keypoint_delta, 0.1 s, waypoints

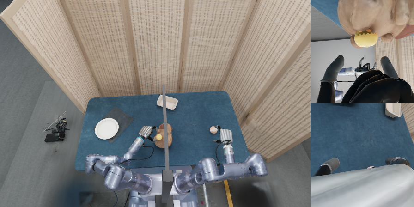R 408 1208 533, -50 72 47, 24 -40 88, 87, tips -8 75 138, -16 150 148, -23 84 86, -35 87 69, -52 89 61. L -30 1246 545, 90 43 -10, 13 -4 99, 63, tips 31 89 126, 47 141 140, 41 86 80, 48 89 59, 62 90 47. Camera 1427, -2 83 56, 100 3 0

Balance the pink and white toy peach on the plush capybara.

R518572549460447558549500513 L394460463481512543499529530t500500500i500500500
